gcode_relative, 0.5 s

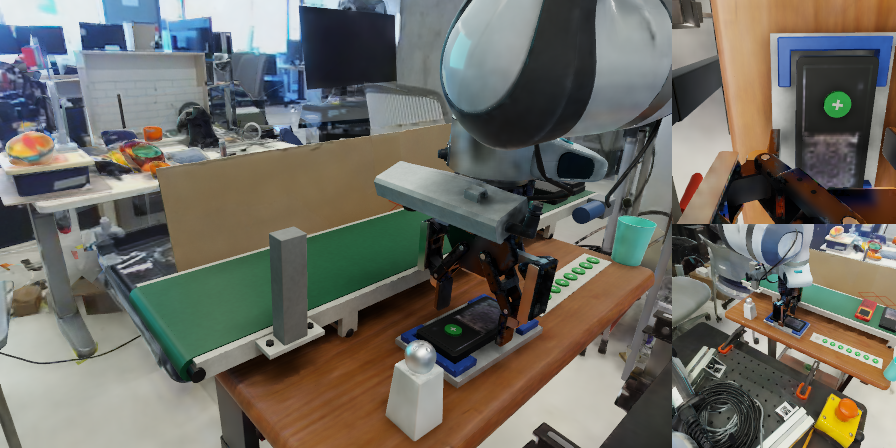R 490 61 22, 0 0 -100, 100 2 0, 76. Camera 251 422 295, 75 -55 -37, -59 -81 2

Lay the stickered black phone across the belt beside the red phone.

G91 G1 X0.5 Y-0.1 Z-0.2 A0.0 B0.0 C0.0 S35.5
